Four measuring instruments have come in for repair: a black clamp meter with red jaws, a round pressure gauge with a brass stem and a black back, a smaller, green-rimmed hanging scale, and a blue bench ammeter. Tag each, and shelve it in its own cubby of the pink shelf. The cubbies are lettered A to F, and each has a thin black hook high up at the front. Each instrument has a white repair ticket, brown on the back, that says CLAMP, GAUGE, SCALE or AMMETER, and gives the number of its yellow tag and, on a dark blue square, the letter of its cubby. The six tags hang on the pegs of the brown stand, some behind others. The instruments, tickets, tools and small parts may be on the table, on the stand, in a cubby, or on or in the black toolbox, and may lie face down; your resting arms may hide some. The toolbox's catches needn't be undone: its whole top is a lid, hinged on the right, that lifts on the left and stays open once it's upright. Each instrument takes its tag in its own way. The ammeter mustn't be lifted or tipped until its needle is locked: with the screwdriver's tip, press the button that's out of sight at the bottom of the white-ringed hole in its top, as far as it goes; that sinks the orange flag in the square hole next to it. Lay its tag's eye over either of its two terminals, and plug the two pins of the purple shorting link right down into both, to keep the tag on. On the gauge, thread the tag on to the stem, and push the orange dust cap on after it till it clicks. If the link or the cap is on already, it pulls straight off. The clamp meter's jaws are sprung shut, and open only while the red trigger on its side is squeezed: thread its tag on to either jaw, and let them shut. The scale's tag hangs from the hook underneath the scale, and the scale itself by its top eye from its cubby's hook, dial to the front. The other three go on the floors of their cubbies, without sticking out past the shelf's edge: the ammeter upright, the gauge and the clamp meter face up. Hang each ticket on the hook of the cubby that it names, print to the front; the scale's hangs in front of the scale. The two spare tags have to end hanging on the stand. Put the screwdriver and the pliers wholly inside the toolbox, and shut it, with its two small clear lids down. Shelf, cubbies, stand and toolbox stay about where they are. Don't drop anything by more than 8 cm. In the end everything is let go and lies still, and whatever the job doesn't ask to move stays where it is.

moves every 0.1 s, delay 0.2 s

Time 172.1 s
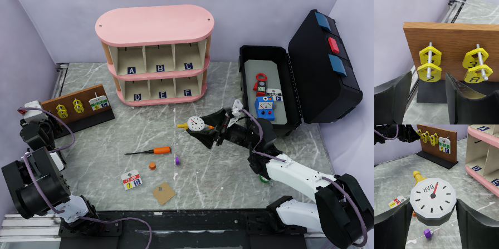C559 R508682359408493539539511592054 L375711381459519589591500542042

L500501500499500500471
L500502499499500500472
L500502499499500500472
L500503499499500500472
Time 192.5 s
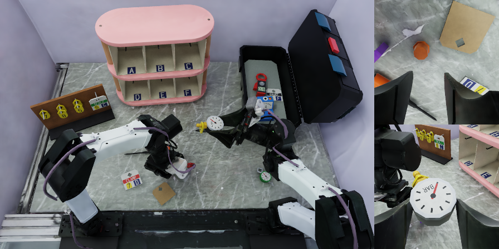C559 R523682359408491539538510592054 L483729337525594479444496417039

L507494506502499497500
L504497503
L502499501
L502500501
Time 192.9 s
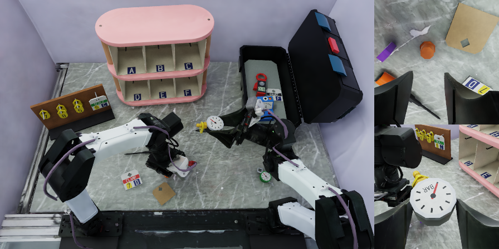C559 R523682359408491539538510592054 L485727339526594480444498417039

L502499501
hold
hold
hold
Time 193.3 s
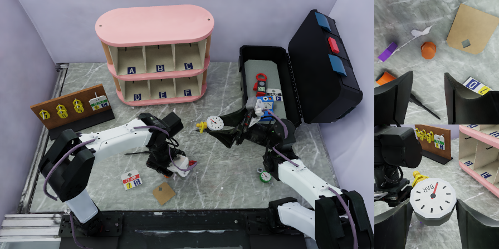C559 R523682359408491539538510592054 L485727339527594481445499417039

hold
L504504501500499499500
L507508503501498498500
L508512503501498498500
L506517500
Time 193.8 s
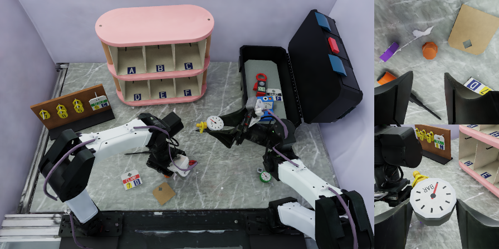C559 R523682359408491539538510592054 L486727340528594482445501416039

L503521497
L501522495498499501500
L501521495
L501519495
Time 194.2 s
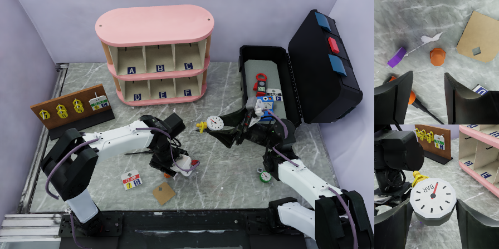C559 R523682359408491539538510592054 L488731340530594484446503416039

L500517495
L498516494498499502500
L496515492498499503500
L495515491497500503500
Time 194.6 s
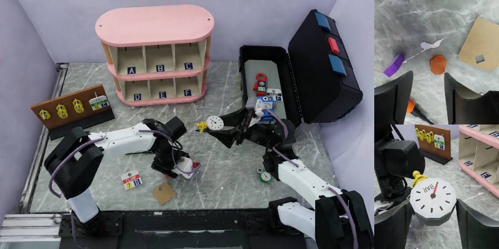C559 R523682359408491539538510592054 L489734340531594484447503415039

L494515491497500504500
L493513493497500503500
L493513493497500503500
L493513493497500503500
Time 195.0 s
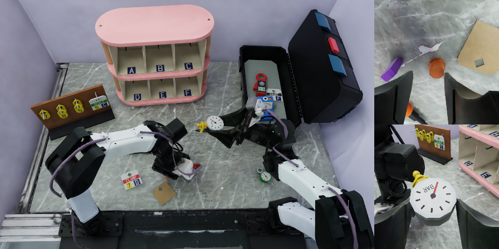C559 R523682359408491539538510592054 L490735339531594484448503415039

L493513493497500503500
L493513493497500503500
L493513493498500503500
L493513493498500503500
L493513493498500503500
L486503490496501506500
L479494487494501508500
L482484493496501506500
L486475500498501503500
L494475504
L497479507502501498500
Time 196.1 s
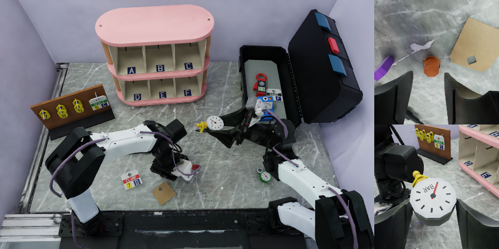C559 R523682359408491539538510592054 L487733337526594480448497415039

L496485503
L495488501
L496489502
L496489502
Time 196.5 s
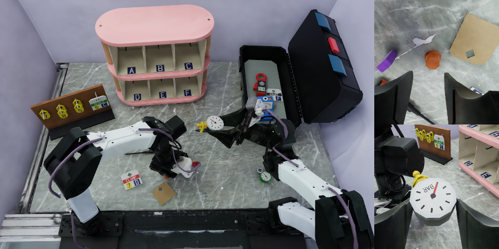C559 R523682359408491539538510592054 L487731338527594481448497415039

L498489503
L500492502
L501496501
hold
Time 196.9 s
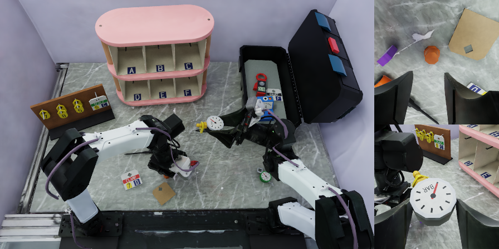C559 R523682359408491539538510592054 L486728339528594482447499415039

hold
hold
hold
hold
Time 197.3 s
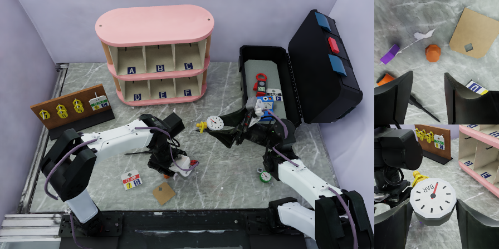C559 R523682359408491539538510592054 L486728339528594481447499415039

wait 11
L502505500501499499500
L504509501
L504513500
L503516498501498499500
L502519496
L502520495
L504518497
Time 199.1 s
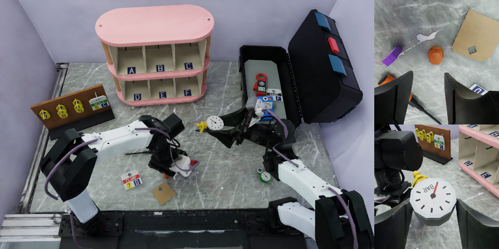C559 R523682359408491539538510592054 L486730339529594483448501415039

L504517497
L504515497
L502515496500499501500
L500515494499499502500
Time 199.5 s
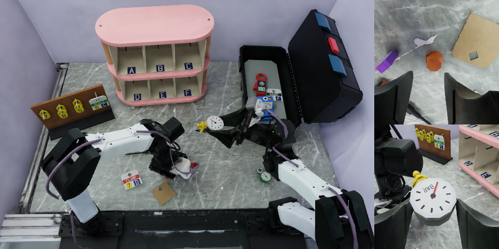C559 R523682359408491539538510592054 L487734339530594483448501414039

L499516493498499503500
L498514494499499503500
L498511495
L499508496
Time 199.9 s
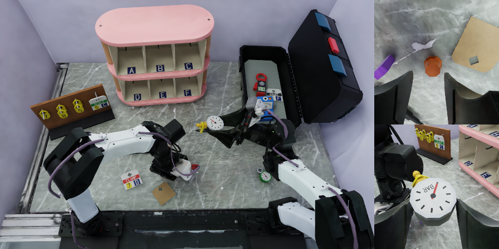C559 R523682359408491539538510592054 L487736338529594482449500414039

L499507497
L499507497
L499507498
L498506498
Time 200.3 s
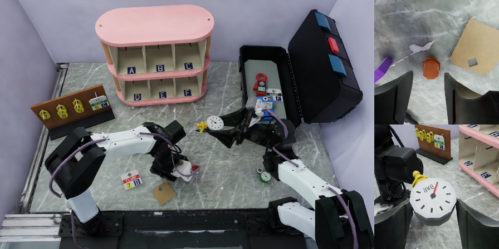C559 R523682359408491539538510592054 L487736338529594482449499414039

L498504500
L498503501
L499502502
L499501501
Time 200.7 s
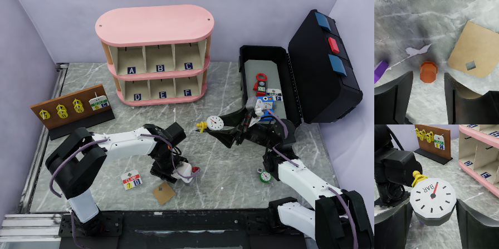C559 R523682359408491539538510592054 L487738337529594482449499414039

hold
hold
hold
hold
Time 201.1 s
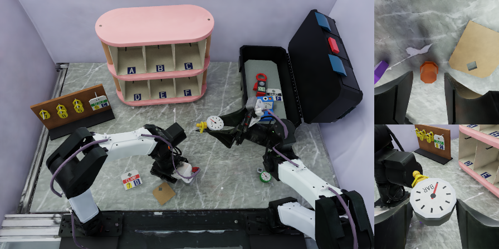C559 R523682359408491539538510592054 L487738337528594483449499414039

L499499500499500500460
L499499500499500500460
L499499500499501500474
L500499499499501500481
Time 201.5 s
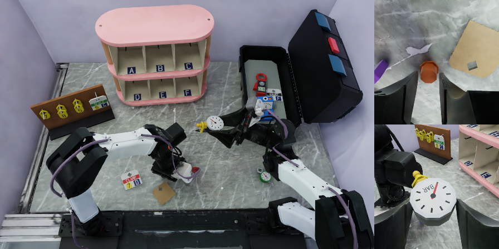C559 R523682359408491539538510592054 L487738337528594483449499414019

L500499499499501500481
L500499499499501500481
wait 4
L502499500
L502499500
L502499500
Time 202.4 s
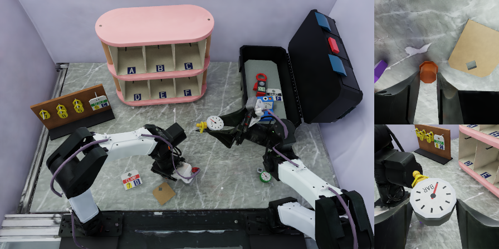C559 R523682359408491539538510592054 L487738337527595482449499414019

L502499500
L502499500
L502499500
hold
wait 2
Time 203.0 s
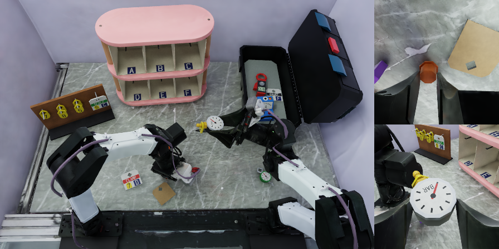C559 R523682359408491539538510592054 L487738337528594482448498414019

hold
L503487496497497498490
L506473492494495496490
L513457493492489487490
L518446494492484478490
L516442494489479471490
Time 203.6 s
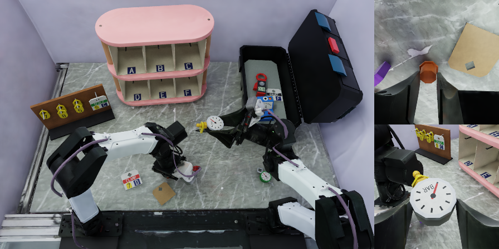C559 R523682359408491539538510592054 L490734336531593479449497414019

L514443494486476468490
L512451494482476467490
L512457494479476467490
L514456498479477466490
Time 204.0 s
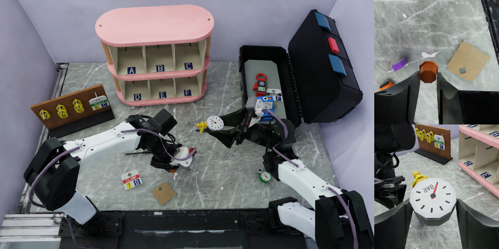C559 R523682359408491539538510592054 L493717336559578481468501405019

L515453501480477465490
L515451509483476465490
L514451516485474466490
L514450525486471466490
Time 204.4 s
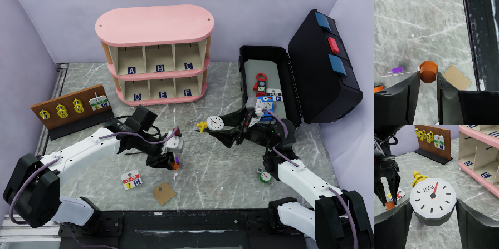C559 R523682359408491539538510592054 L494708335583554486491488401019

L514448532487469465490
L514442533487470462490
L513436533487471459490
L511434534487473461490
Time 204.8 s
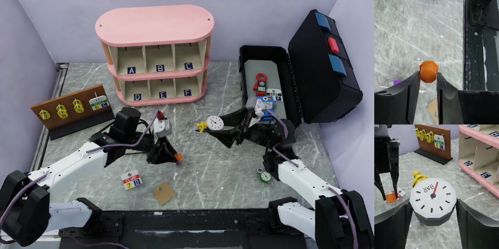C559 R523682359408491539538510592054 L498699341596529504513472405019

L509434535487475462490
L507441537491480470490
L505452536495484477490
L501464527499488485490
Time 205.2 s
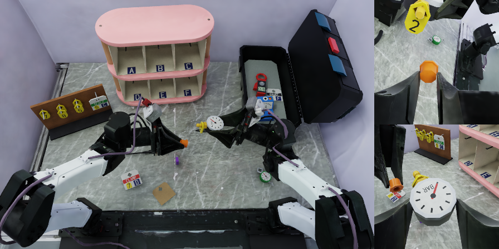C559 R523682359408491539538510592054 L502686348598503521520453414019

L499468521503491489490
L497473515505492491490
L496479512504493493490
L496482512504493494490
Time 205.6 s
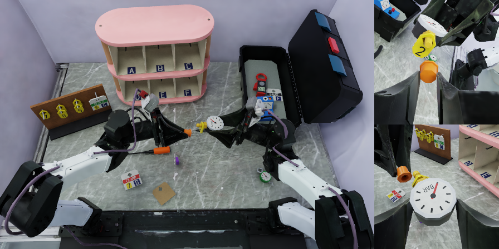C559 R523682359408491539538510592054 L503682352597497525520448417019

L496484512504493494490
L496485510504494495490
L497488507503496496490
L498493504502498498490
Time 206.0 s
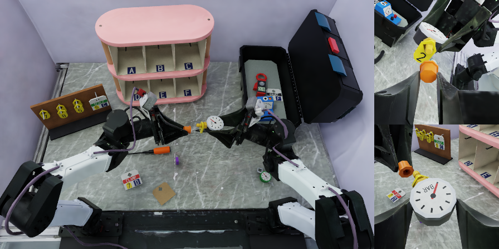C559 R523682359408491539538510592054 L503679354595493530522449417019

L499496501
hold
hold
hold
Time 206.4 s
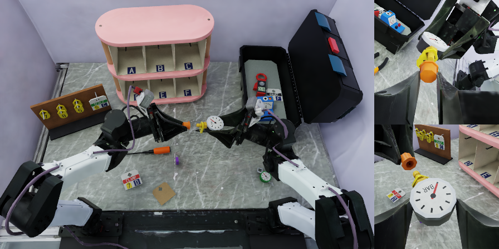C559 R523682359408491539538510592054 L502677355595491531523450417019

L504502499500501502490
L507504500499501503490
L509506500498501504490
L508510500497501504490
L509513500497502505490
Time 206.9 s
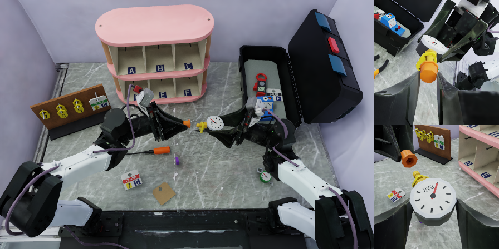C559 R523682359408491539538510592054 L503675356594490532523451416019

L510513500498502505490
L512511500499502505490
L511511499499502504490
L508511499499502504490
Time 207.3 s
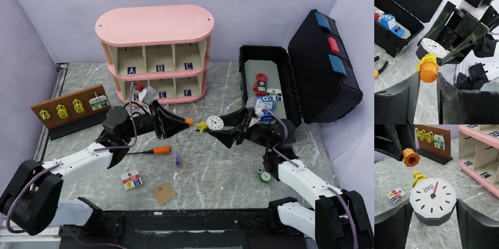C559 R523682359408491539538510592054 L505675357595491531522450416019

L505513499498501504490
L504512499498501504490
L503511499499501504490
L503511498499501504490
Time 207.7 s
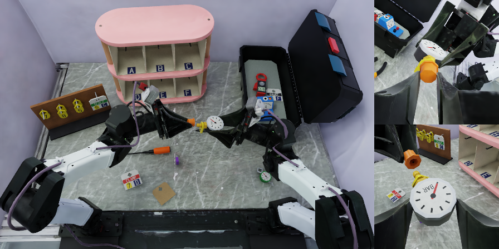C559 R523682359408491539538510592054 L506675357595491530522450416019

L503510498499501503490
L502508498
L501505499
L500503500
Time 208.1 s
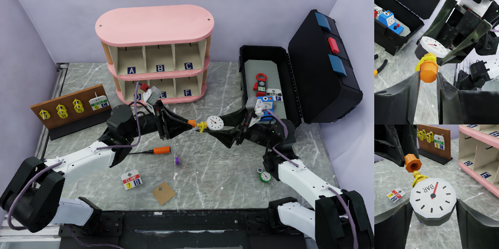C559 R523682359408491539538510592054 L506677356595494529523450416019

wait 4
L500500499
L501500499
L502500498
L503501498
L502501499
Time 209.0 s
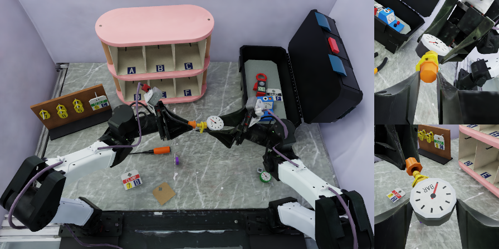C559 R523682359408491539538510592054 L507678356595495529523450416019

hold
hold
hold
hold
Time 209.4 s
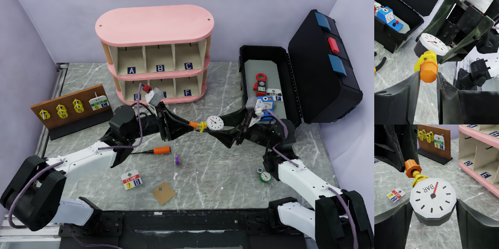C559 R523682359408491539538510592054 L507678356595495529523450416019

hold
hold
L501499500
hold
L502500500
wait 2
L501500500
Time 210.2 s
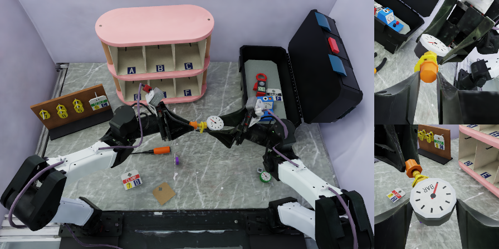C559 R523682359408491539538510592054 L508678356595495529523450416019

L502499500
L503500500
L504500501
L504500501
L505500502
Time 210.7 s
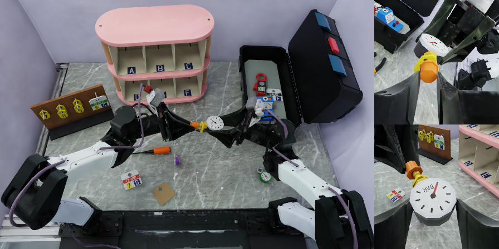C559 R523682359408491539538510592054 L508679356595495530523450416019

L507500502
L509501502
L510501502
L510501502
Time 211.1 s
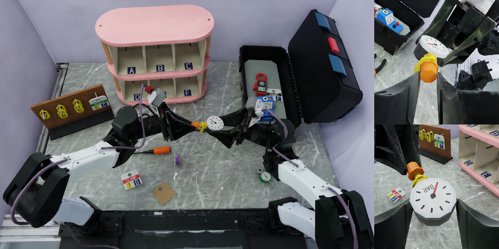C559 R523682359408492539538511592054 L510679356595494530523451416019

L510501502
L511501502
L511501502
L511501501
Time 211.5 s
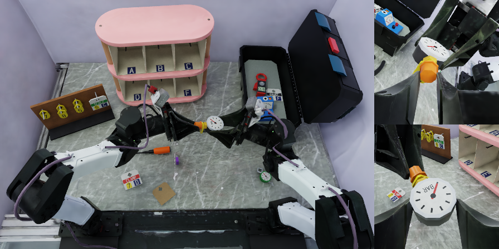C559 R523682359409492540539511592054 L512679357595494530523451416019

L513502500
R498499498 L514503499
R498499497 L515503497499503501490
R496499495500497500490 L500500500500500500490
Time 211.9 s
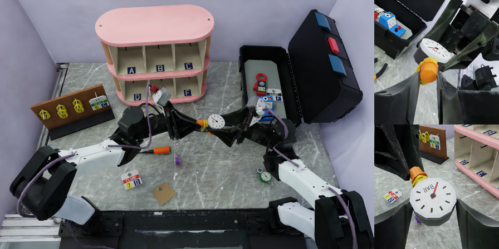C559 R524682361410492543542511590054 L513679359594493532525451417019

R495499494500496500490 L500500500
R495499493500496500490
R495499493500496500490
R495499493500496500490 L500501499500500500515
